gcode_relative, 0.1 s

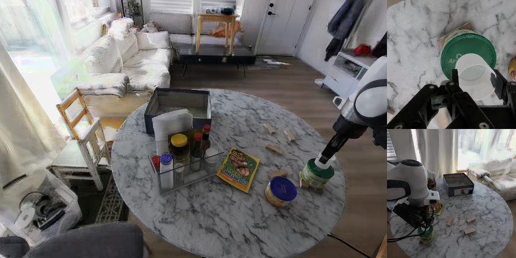R 414 -207 145, 1 3 -100, -1 100 3, 46. Camera 370 452 604, 59 -51 -63, -62 -78 6

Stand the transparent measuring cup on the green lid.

G91 G1 X0.4 Y-0.2 Z0.8 A0.2 B-0.1 C0.1 S6.6
